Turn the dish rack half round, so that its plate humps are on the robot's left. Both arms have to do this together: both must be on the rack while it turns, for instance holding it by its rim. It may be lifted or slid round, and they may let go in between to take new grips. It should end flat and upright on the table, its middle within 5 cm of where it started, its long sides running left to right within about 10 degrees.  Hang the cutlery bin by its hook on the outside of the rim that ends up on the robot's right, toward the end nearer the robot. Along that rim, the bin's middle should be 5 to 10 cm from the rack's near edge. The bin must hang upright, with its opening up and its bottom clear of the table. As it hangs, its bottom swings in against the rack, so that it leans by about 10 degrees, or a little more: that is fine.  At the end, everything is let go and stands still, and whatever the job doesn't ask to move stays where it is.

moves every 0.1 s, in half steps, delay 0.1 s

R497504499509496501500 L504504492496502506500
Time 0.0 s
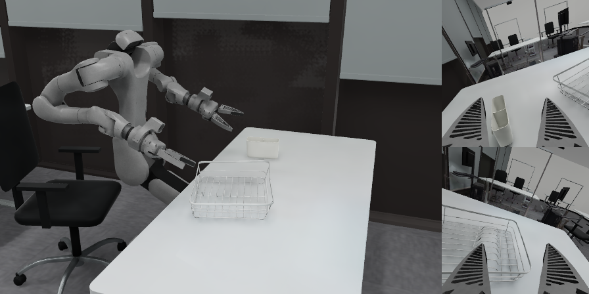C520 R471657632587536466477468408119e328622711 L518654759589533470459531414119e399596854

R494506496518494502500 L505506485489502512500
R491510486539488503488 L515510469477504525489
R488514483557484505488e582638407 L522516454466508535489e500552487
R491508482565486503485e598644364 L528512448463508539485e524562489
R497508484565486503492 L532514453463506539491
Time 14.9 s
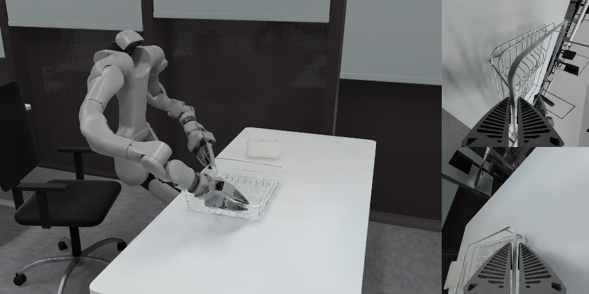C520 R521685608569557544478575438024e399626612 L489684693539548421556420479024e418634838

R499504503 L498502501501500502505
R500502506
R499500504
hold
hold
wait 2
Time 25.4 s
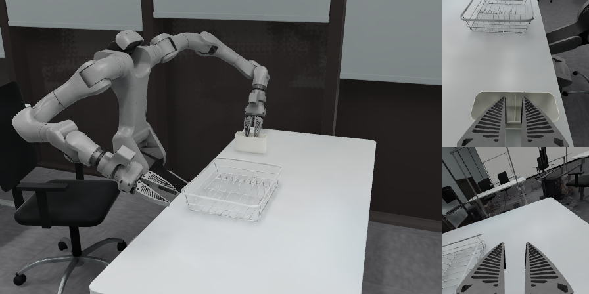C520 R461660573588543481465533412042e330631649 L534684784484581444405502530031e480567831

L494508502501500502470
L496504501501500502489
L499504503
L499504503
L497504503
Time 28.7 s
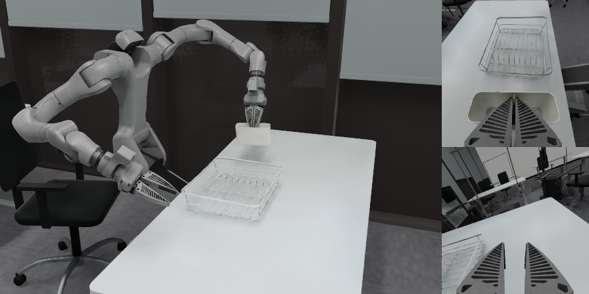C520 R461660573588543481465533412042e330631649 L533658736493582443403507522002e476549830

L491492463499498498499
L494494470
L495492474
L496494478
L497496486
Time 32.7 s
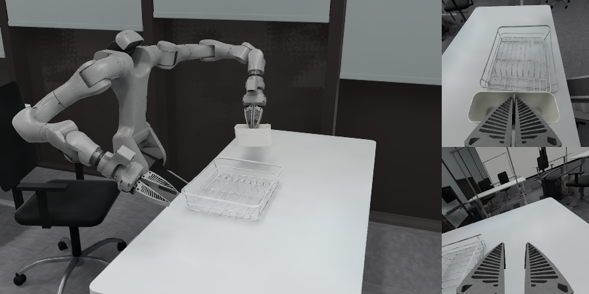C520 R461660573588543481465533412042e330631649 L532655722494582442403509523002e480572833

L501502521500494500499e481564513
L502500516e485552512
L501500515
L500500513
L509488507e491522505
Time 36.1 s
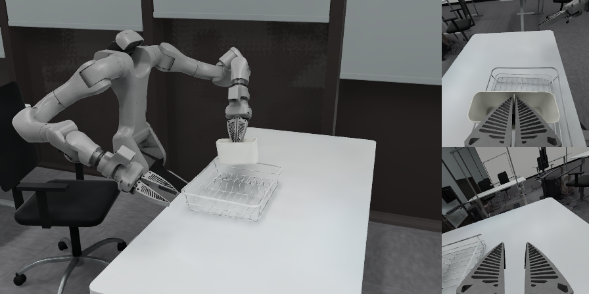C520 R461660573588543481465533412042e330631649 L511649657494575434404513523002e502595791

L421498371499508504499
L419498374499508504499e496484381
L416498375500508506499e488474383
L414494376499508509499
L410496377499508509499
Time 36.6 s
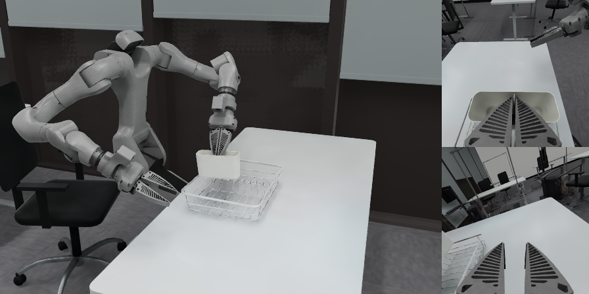C520 R461660573588543481465533412042e330631649 L493650627487575435404507528002e501594762

L408500378499510509499
L424516398498508505499
L435534419499506504499
L461562461e480504469
L481576494499504503499e496522501
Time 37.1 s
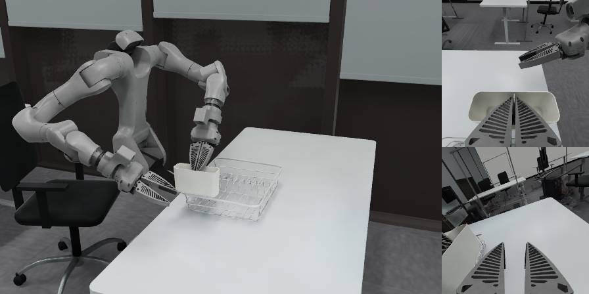C520 R461660573588543481465533412042e330631649 L476656603479574436406502533002e493592740

L503572514
L507570521
L504550518
L502532512
L499514504
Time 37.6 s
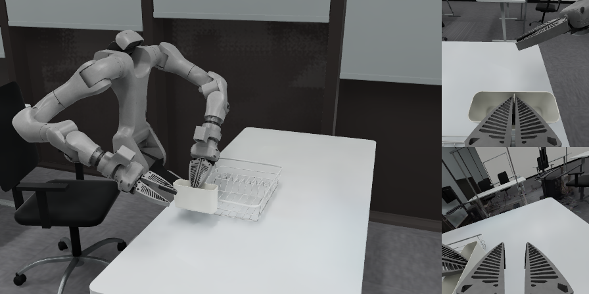C520 R461660573588543481465533412042e330631649 L476671606478573436406501534002e493598743

L498506501
hold
hold
hold
hold
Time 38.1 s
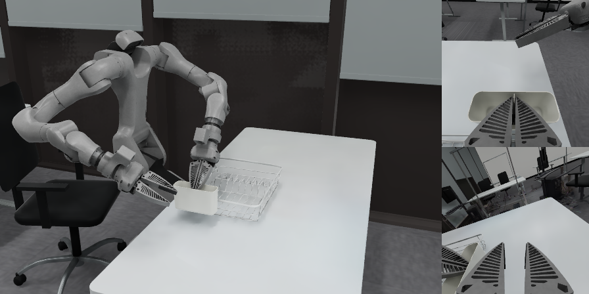C520 R461660573588543481465533412042e330631649 L476672606478573435406501534002e493599743

hold
L501502504
L503504508
L503504509
L503504509
L503504509
L503506509
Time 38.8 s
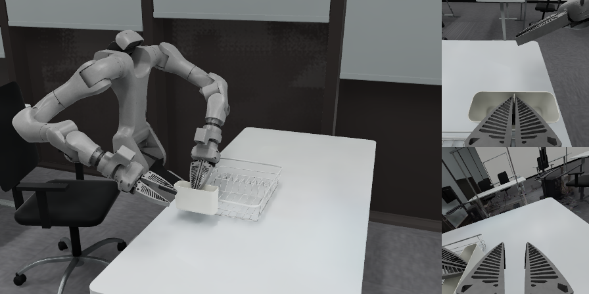C520 R461660573588543481465533412042e330631649 L476673608478573435406501534002e494600745

L501506510
L501506510
L501504510
L502508506
L501510504
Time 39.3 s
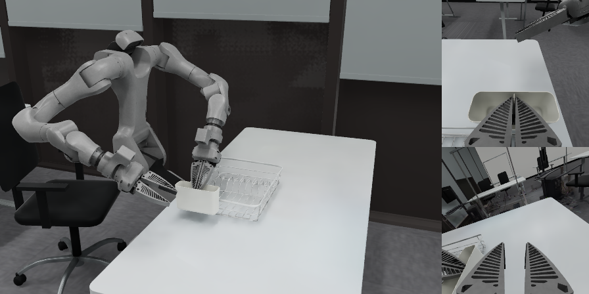C520 R461660573588543481465533412042e330631649 L477674610478573435406502534002e494601747

L501512502
L503512501
L503512501
L503512501
L503514501
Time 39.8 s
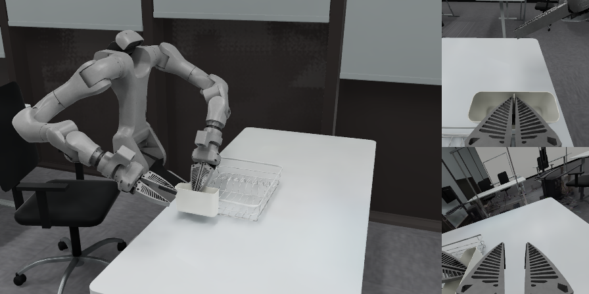C520 R461660573588543481465533412042e330631649 L477676610477573435406501534002e494602747

L503512501
L503512501
L504512501
L504512501
L502512499
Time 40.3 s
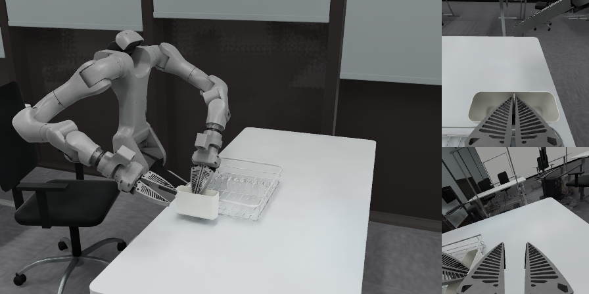C520 R461660573588543481465533412042e330631649 L477678610478573435406501534002e494603747

L500508500
L501506502
L501504502
L501504502
L501504502
L501504502
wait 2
L501504502500500500527
L501504502500500500527
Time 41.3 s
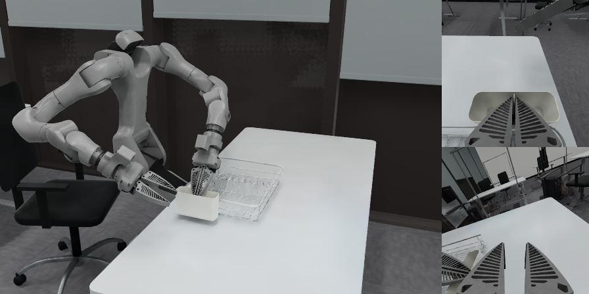C520 R461660573588543481465533412042e330631649 L477679610478573435406501534006e494603747

L502500499498500501519
hold
hold
hold
hold
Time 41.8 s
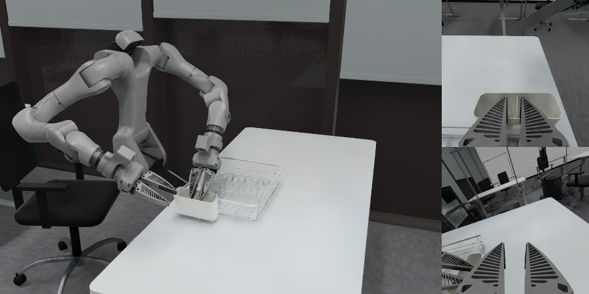C520 R461660573588543481465533412042e330631649 L477680610477572435406501534027e494604748

L501492502
L501484504
L503464509500500500505
L505448513500500500505
L500442525497496499506
L497444535494492500500
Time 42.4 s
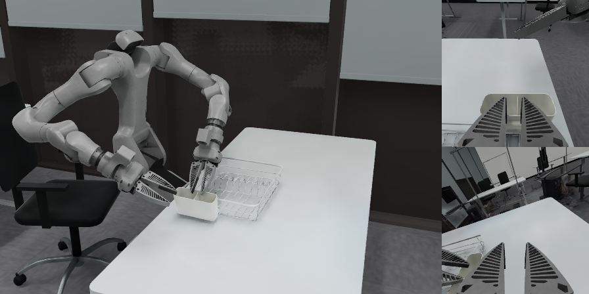C520 R461660573588543481465533412042e330631649 L478672612479572434406502533031e495604752

L489454565485482499506
L485460588476474498505
L474480600476476498505
L471490593477478502500e458590627
L475496566484486503500e472544595
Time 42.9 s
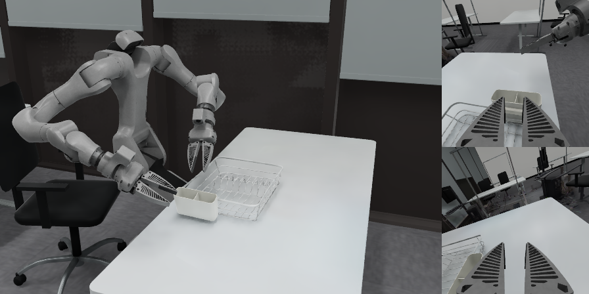C520 R461660573588543481465533412042e330631649 L477659628494559419402511515037e493621774

L491496541490490501500
L496496518496496499500
L491498505
L496496499
L496498499
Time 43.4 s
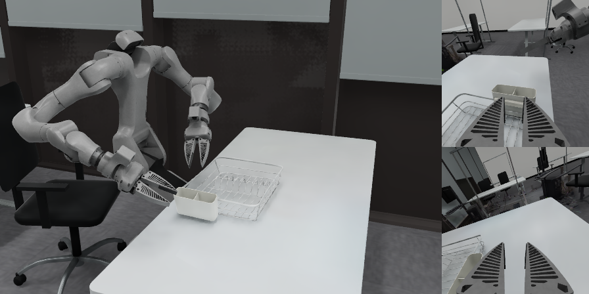C520 R461660573588543481465533412042e330631649 L476658636500554416401511508038e489627786

L496498499
L496496499
L495498498
L497498499
hold
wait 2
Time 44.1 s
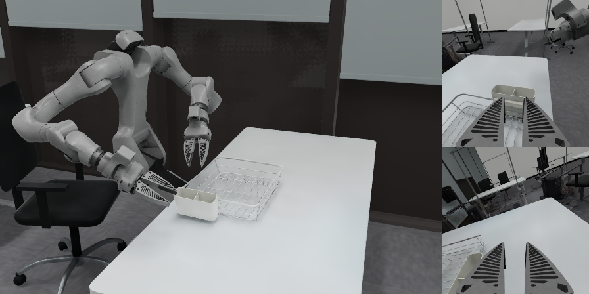C520 R461660573588543481465533412042e330631649 L475658636499554416401511508038e489627786

hold
hold
hold
hold
hold
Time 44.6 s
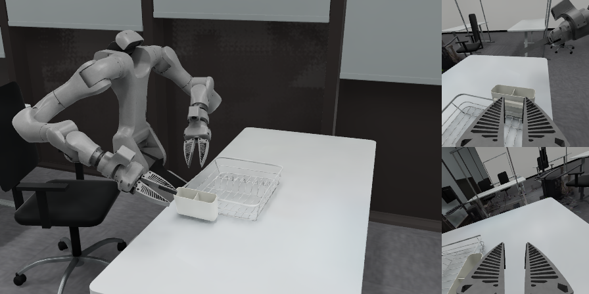C520 R461660573588543481465533412042e330631649 L475658636499554416401511508038e489627786

hold
hold
hold
hold
hold
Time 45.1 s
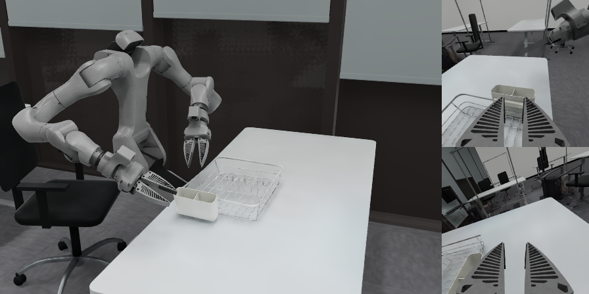C520 R461660573588543481465533412042e330631649 L475658636499554416401511508038e489627786

done
